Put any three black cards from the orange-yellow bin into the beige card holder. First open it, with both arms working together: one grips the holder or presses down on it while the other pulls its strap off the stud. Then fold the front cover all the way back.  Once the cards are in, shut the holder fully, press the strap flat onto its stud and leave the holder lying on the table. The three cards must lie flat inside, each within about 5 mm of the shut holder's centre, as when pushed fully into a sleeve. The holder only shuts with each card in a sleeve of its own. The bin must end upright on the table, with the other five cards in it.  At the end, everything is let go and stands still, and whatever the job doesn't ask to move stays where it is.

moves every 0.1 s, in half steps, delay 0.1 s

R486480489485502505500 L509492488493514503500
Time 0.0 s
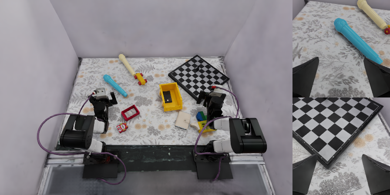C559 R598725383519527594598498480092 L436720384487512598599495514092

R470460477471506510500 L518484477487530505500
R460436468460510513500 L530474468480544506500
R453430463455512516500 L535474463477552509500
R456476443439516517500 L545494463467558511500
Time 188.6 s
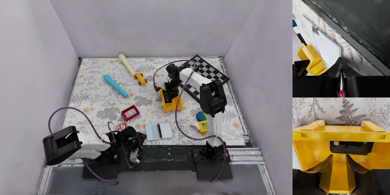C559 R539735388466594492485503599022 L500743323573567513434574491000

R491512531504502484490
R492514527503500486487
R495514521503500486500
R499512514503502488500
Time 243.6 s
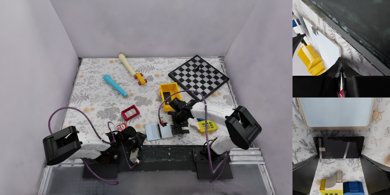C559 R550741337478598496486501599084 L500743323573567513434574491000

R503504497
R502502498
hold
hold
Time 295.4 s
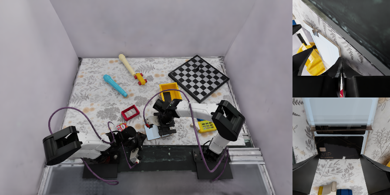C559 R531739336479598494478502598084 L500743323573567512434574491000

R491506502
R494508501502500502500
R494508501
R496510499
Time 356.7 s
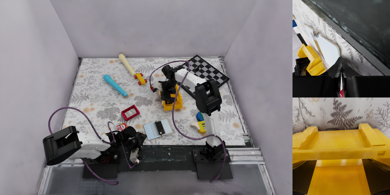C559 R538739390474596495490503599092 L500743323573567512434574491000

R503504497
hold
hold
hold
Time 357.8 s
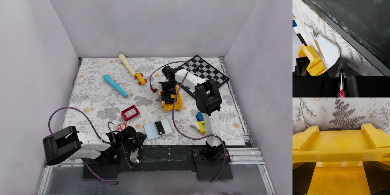C559 R538740389475597494490504599092 L500743323573567512434574491000

hold
hold
hold
R500504498498500500500
R500504498
R500504498
R500504498
hold
hold
hold
hold
hold
R500504498
hold
R500504500
R500504498
R500504498
R500504498
R500504498
R500504498
R500504498
R500504498
R500504498
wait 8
R498498500498500500495
R498500500498500500495
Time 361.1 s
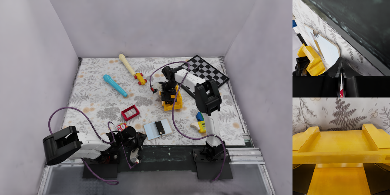C559 R538740389475597493490504599091 L500743323573567512434574491000

R498498502500500500490
R499496504500500500490
R499496504500502500490
R499496504500500500491
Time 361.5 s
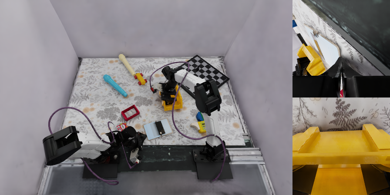C559 R538741389475597493490504599079 L500743323573567512434574491000

R498496502500500500494
hold
hold
hold
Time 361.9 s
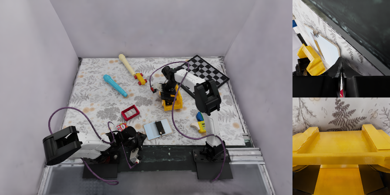C559 R538741389475597493490505599072 L500743323573567512434574491000

R499498504
R499498504
R497498503
R497498503
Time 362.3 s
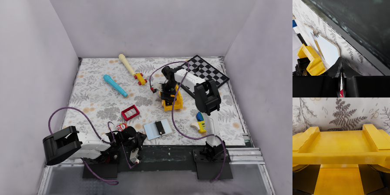C559 R538740389475597493490505599072 L500743323573567512434574491000

R497498503
R499498504
hold
R500498502
R500496502
R500496502
R500496502
R500496502
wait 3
R500498500502500500484
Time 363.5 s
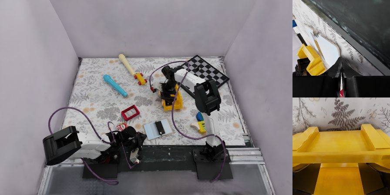C559 R538740389475597493490505599072 L500743323573567512434574491000

R500498500502500500484
R500498500502500500489
R501500496
R501500496
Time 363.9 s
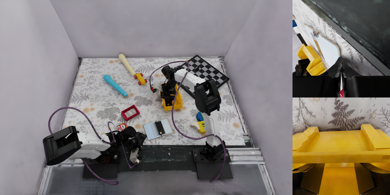C559 R538740389475597493490505599056 L500743323573567512434574491000

R503500497
R503500497
R503500497
hold
hold
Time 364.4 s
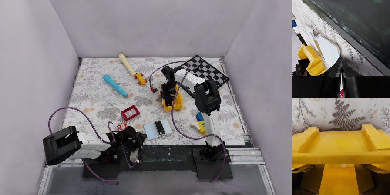C559 R538740389475597493490505599056 L500743323573567512434574491000

R502496498
R502496498
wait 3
R500490502
R499480504504500501500
R500474502505500505505
R499468504506498508505
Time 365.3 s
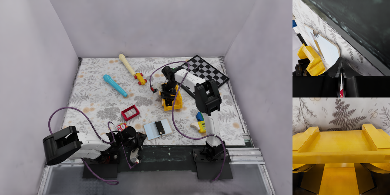C559 R538740389475596494490504599057 L500743323573567512434574491000

R500468498504498511514
R501474494501496515511
R505480489496494518518
R505482487496490518511
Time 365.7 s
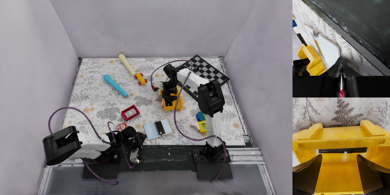C559 R539735388471596495491502600072 L500743323573567512434574491000

R501480488496488519518
R499478485497488520511
R494484488498490516508
R494490490499492512500
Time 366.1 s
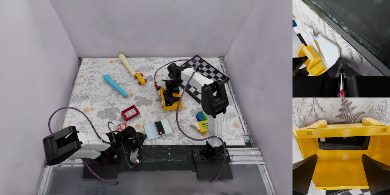C559 R540733386464593494489502599091 L500743323573567512434574491000

R492494498500492508500
R494498499499492506500
R494500501499494504500
R496500501499494504500
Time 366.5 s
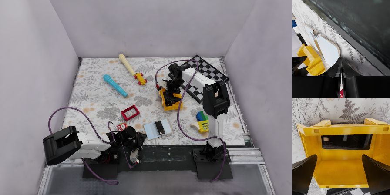C559 R540732385461592493487503599092 L500743323573567512434574491000

R495500503
R497500503
R497500503
R497500503
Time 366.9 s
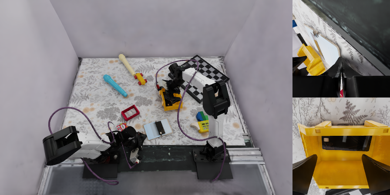C559 R540731385460591492485502599092 L500743323573567512434574491000

R499500504
R499500506
R499502504
R500504502
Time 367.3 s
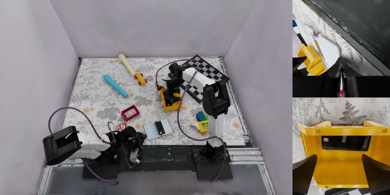C559 R539731386460591492485502599092 L500743323573567512434574491000

R500506500
R500508500
R500514498500504492500
R498520498501506488500
R498522498502508482500
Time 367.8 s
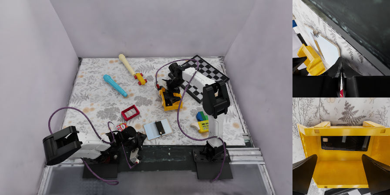C559 R539731386460591492485502599092 L500743323573567512434574491000

R503526497503510478500
R499528496506508475500
R500528498506510475500
R502524500507508479500
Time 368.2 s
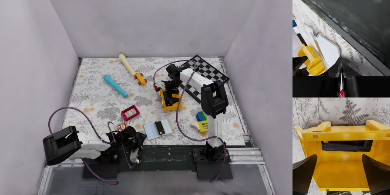C559 R539733385466594493488503599092 L500743323573567512434574491000

R506526501506508483500
R505526503505508487500
R506528501504506491500
R505532497502504490500
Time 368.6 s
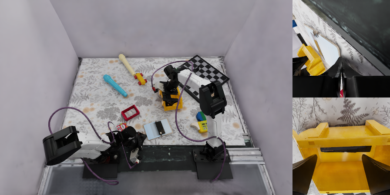C559 R539735386471596495490502599092 L500743323573567512434574491000

R503530495500504492500
R503526495500502492500
R504520493500502492500
R504516493502502492500
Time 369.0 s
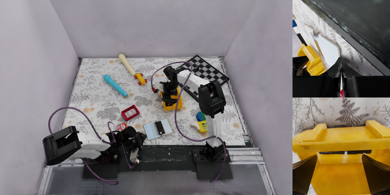C559 R539737386472596495491502600092 L500743323573567512434574491000

R503514495501502494500
R503514495501502494500
R503512495501502494500
R503508497
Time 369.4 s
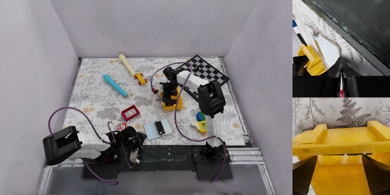C559 R539738385473596496491502600092 L500743323573567512434574491000

R502504498
hold
hold
hold
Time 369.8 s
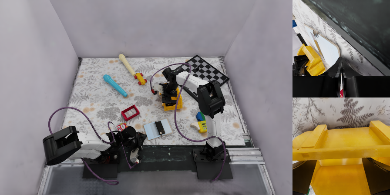C559 R539739385475597496492502600092 L500743323573567512434574491000

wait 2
R500500500
R498504500
R498506500
R498508500
R498508500
R498508502
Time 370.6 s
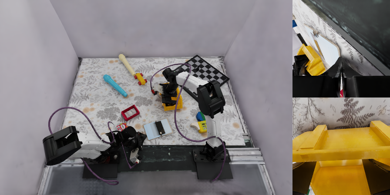C559 R539740385475597496492502600092 L500743323573567512434574491000

R498508502
R498508502
R498508500
R498508500
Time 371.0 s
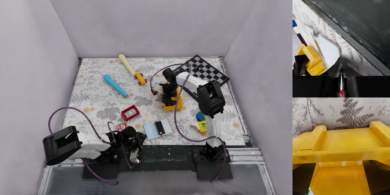C559 R539740385475597497492501600092 L500743323573567512434574491000

R498506498
R498506500
R498506500
R498506498
R498504498
hold
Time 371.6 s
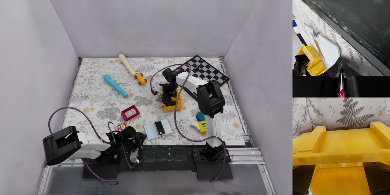C559 R539741385475597497492501600092 L500743323573567512434574491000

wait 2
R498502498498500500495
R498502498498500500495
R498502498498500500493
R501502496498500500494
R501502496498500500495
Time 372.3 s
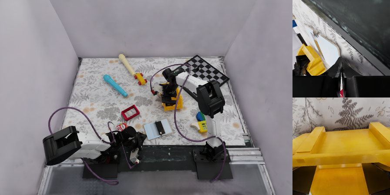C559 R539741386475597497492501600086 L500743323573567512434574491000

R501502496
R501502496
hold
R500500498498500500507
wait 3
R500498500
R498494502502500502500
R498490502
R497488503
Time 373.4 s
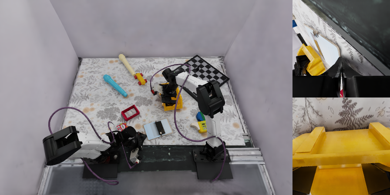C559 R539741386475597497492501600085 L500743323573567512434574491000

R497484503505500503500
R497480503505500503500
R499462504
R501446504
R505428505502500502500
R504412509
R503404513505500503500
R508406508
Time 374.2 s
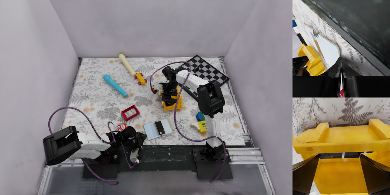C559 R539735385476597495492503600085 L500743323573567512434574491000

R511426505
R511444505505500503500
R509456506507500504500
R506458512509498506500
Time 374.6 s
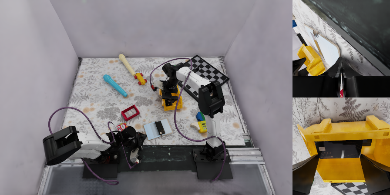C559 R539730385477597493492506600085 L500743323573567512434574491000

R502458517511498507500
R502458519513500507500
R500462516513498507500
R501468513511498507500
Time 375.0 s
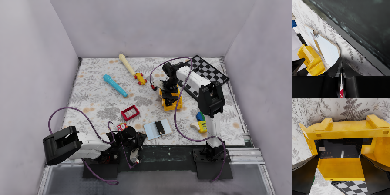C559 R539729385477597493492505600085 L500743323573567512434574491000

R502476511509498504500
R499488506
hold
R498506500
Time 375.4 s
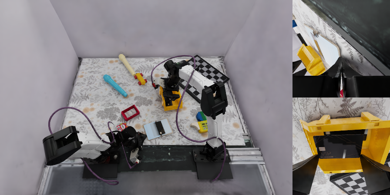C559 R540724386475597497491501600085 L500743323573567512434574491000

R500506500
R500506500
R500506500
R500506500
R502504500
R502504500
R502504500
R500504500
R504476481
R507446461498498500500
R511446433498496498500
R515452409500494498500
R514472403498492498500
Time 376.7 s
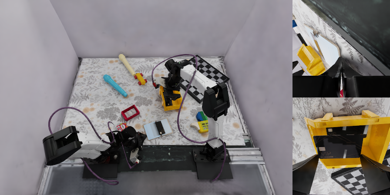C559 R541720383474597498490500600085 L500743323573567512434574491000

R511494400497490495500
R507506407497492495500
R506512419499494496500
R496514421501494496500
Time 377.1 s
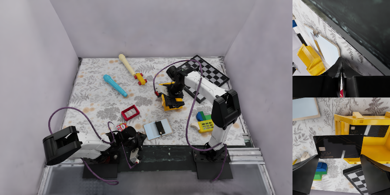C559 R542717367475597494484502599085 L500743323573567512434574491000

R486518425505494497500
R487522433503496497500
R478532433503496497500
R475536439503498497500
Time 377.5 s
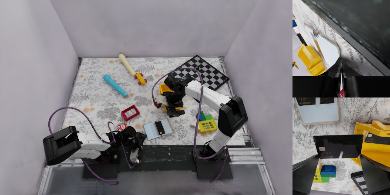C559 R540720355477597493478502597085 L500743323573567512434574491000

R475538441
R472540444503500497500
R473538455504502499500
R477538464504502499500
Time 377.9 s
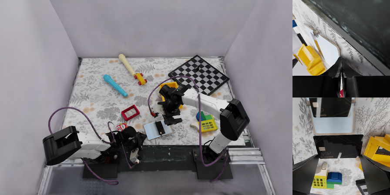C559 R536725345478597491473503596085 L500743323573567512434574491000

R481536475504504499500
R485532486506506499500
R487530493504506499500
R495526495502506498500
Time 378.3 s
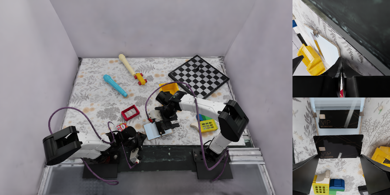C559 R533730341478597492472502596085 L500743323573567512434574491000

R497526495
R499530494501504496500
R500532492499504494500
R498534491499504494500
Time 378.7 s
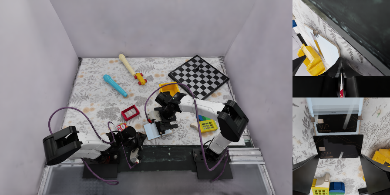C559 R531731341476597494473500596085 L500743323573567512434574491000

R497536493499504494500
R502534492499504494500
R506528493499504494500
R508524494499504494500
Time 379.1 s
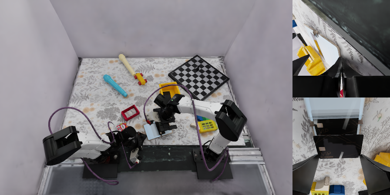C559 R530733340476597494473499596085 L500743323573567512434574491000

R508520494499504494500
R508520494497502493500
R508520494497502493500
R508520494497502493500
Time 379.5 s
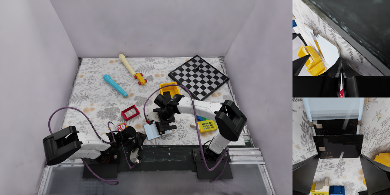C559 R530734341476597494473499596085 L500743323573567512434574491000

R508518494497502493500
R505512495
R502504498
hold
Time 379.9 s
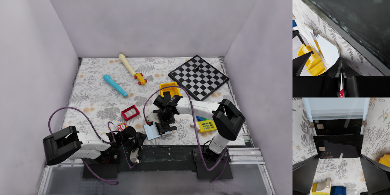C559 R531736340479598493474501597085 L500743323573567512434574491000

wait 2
R498502498
R495506497
R491508496
R489510495
R488510497
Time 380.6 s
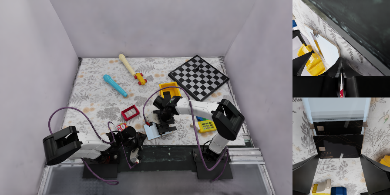C559 R530737339479598493474501597085 L500743323573567512434574491000

R490510498502500498500
R490508500
R492506500
R494506501
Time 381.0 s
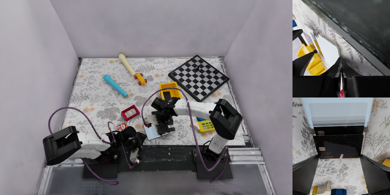C559 R529738339480598494474501596085 L500743323573567512434574491000

R494504501
R494504501
R494504501
R496502501
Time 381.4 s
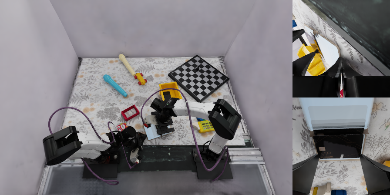C559 R528739338480598494474500597085 L500743323573567512434574491000

hold
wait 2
R496500499
R494500501
R492500498
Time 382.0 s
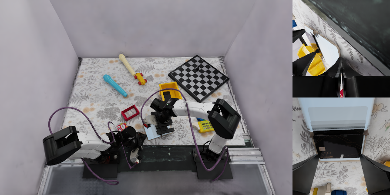C559 R528739338480598494474500597085 L500743323573567512434574491000

R492500500500502502500
R491498502
R491498502
R489498502
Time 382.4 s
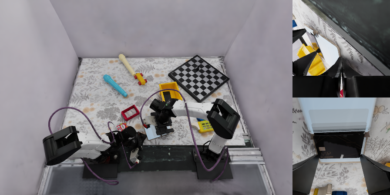C559 R527740338480598494474501597085 L500743323573567512434574491000

R489498502
R489498502
R489496502
R489496502
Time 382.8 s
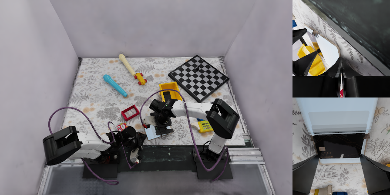C559 R527740338480598494475501597085 L500743323573567512434574491000

R489496502
R491496504
R491494504
R493494505
R493494505
R493494505
R493494505
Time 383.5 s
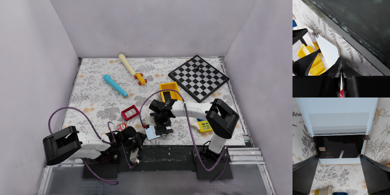C559 R526741337480598494475501597085 L500743323573567512434574491000

R495494503
R498496502
hold
hold
